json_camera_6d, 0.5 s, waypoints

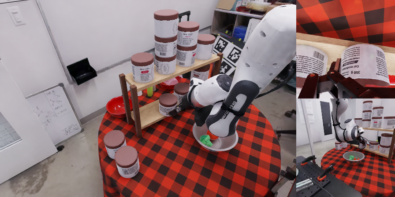R 136 53 886, -37 31 88, -75 46 -48, 88. Camera 720, -5 -78 -63
{"arm": {"position": [0.136, 0.053, 0.886], "rotation": [0.555, 0.829, -0.063, -0.746, 0.463, -0.478], "gripper": 0.088}}

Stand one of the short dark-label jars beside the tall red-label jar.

{"arm": {"position": [0.118, 0.045, 0.909], "rotation": [0.508, 0.861, -0.019, -0.760, 0.438, -0.479], "gripper": 0.087}}
